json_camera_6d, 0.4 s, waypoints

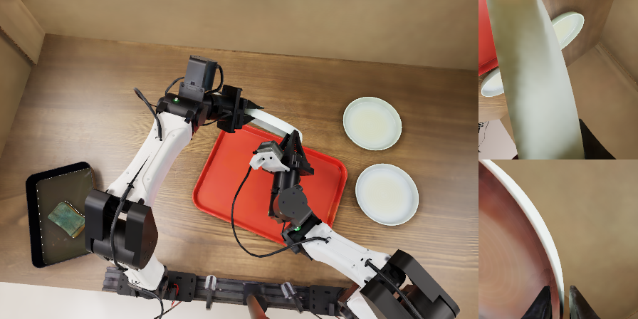R 124 -56 727, 18 -95 26, 68 -7 -73, 12. L 45 -117 762, 83 -1 56, 16 -95 -26, 15. Camera 924, 1 -31 -95
{"right": {"position": [0.124, -0.056, 0.727], "rotation": [-0.713, -0.310, -0.629, 0.678, -0.073, -0.732], "gripper": 0.012}, "left": {"position": [0.045, -0.117, 0.762], "rotation": [-0.538, -0.309, 0.784, 0.165, -0.951, -0.262], "gripper": 0.015}}

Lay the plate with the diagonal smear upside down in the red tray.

{"right": {"position": [0.124, -0.055, 0.728], "rotation": [-0.712, -0.311, -0.629, 0.678, -0.073, -0.731], "gripper": 0.030}, "left": {"position": [0.044, -0.117, 0.761], "rotation": [-0.539, -0.302, 0.786, 0.162, -0.953, -0.255], "gripper": 0.000}}
